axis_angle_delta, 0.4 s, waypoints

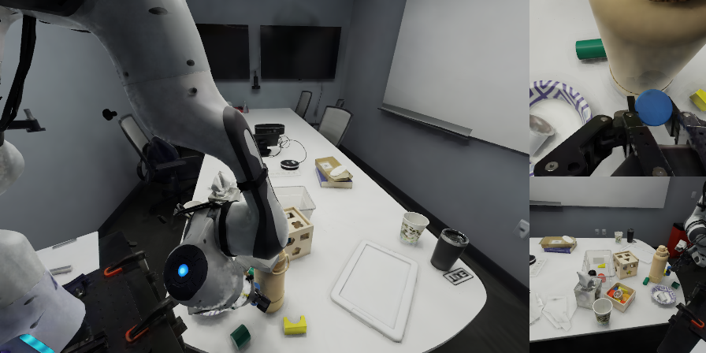R 389 -196 115, 50 17 -85, 21 -97 -7, 29. Camera 158 -478 657, 61 64 -46, 72 -69 0

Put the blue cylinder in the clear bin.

position: 0.0 0.3 16.5; rotation: 0.31 0.90 0.29 1.2; gripper: 0.0
